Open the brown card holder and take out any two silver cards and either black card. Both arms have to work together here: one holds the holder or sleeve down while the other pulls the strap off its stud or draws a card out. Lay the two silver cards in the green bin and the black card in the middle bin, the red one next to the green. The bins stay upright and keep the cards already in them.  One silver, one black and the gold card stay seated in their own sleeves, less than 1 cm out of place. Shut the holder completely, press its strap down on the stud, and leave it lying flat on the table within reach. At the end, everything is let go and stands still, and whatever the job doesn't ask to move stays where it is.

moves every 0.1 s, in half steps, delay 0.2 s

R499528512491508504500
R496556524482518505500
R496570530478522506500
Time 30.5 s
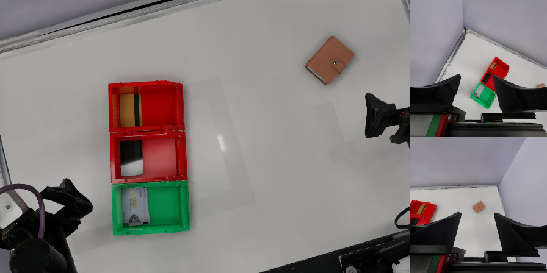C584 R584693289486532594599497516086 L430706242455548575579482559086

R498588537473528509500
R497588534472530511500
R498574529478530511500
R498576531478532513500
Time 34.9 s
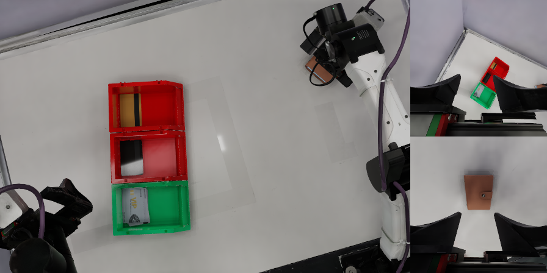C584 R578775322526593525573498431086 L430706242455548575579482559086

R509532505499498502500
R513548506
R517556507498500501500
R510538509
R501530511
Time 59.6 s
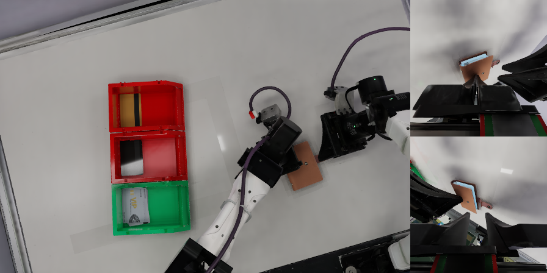C584 R575782265451585482583552522040 L559785259547587518581450531000

R496496491501490504500 L494506498
R496496493501492504500 L494506498
R495496495 L494506498
R497498497 L494506498
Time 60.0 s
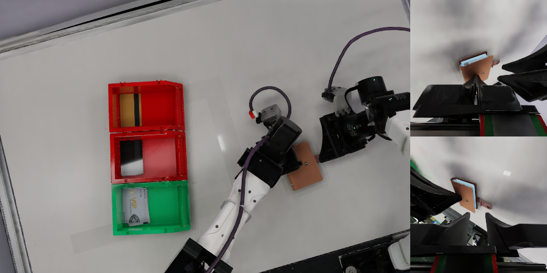C584 R575782264451585481581552528040 L559785259547587518581450531000

L494506498
L494504498
L494506498
L494506498
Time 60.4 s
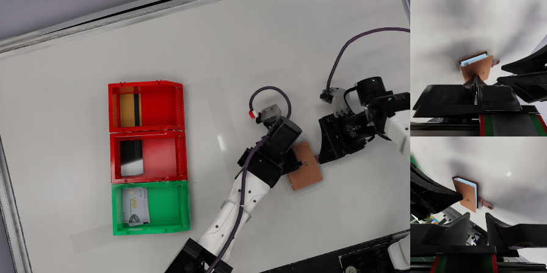C584 R575782264450584480579554529040 L559785259547587518581450531000

R490500506497502503511 L497476497
R478502511496502507511 L497446495
R476502512496502507508 L499438496
R474508514494502509511 L480422490502498492514
R474510514494502509510 L467402493510498480506
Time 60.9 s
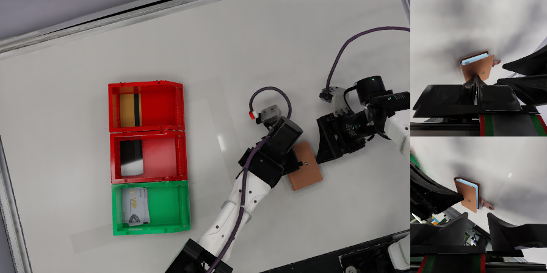C584 R573781265449584480578555530050 L558785258544588516582453532000

R471512515494504509507 L452384493517498469505
R469510516493504511511 L436376493518498465500
R468510518493504511510 L442358513527498453500
R474510518494504507507 L480350542536500452505
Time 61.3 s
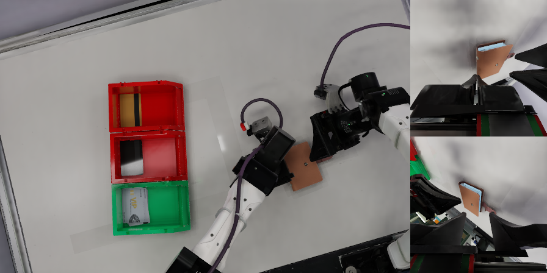C584 R570781266445581478575559530061 L550786249540591509584460536003

R484508512497504505500 L514352556540502453505
R490508508498506501500 L539366562540504459505
R485508510497506503500 L518372542537504456500
R481510509497506503500 L486368527538502452500
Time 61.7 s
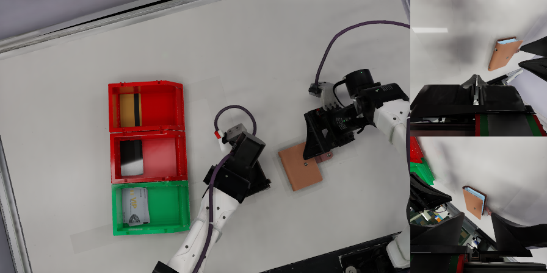C584 R567782267443579477573562529070 L539781247544589510581456539004

R476510506 L462360517539502446500
R480512505 L476356537543502449500
R486512507 L505360557546502454500
R486512505 L503368549546506454500
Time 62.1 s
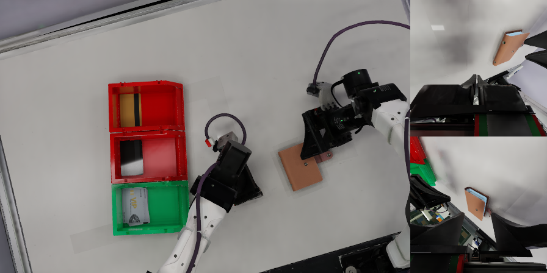C584 R565781267442578477572563528070 L533780241549587510578451540005

R491512504 L510384538540506461500
R487512501 L489382526538506459505
R487512501 L480374536543504458505
R488512499 L475376532543504456500
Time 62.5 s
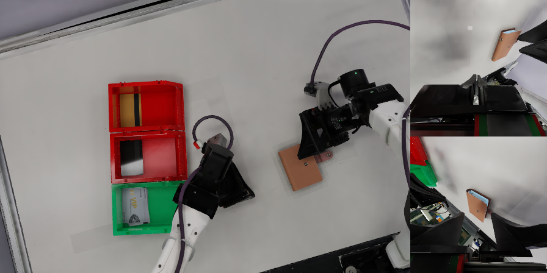C584 R563781267441578477572563529070 L529777241555582513574445538005

R490512499 L478380534543504458500
R492512500 L490382537542506460500
R492512498 L496386536543506462500
R494512498 L504390538542506466500
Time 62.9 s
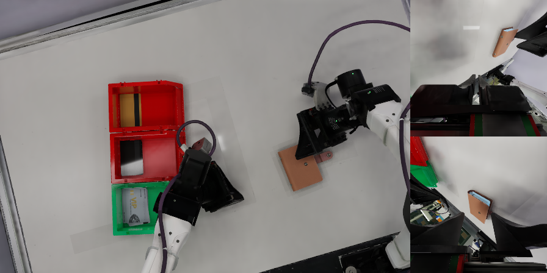C584 R562781267441578477572563529070 L522775239560578516569439539008

R489512495 L510392540541506470500
R485512494 L515392545541506472500
R485512494 L517394546539504471500
R484512491 L516396548538504473500
